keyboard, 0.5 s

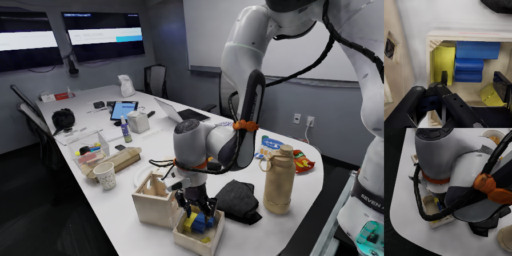R -32 540 446, 0 100 0, 90 0 -43, 61. Camera 603, -4 42 91, 100 10 0

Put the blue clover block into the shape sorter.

> d1 f14 x1
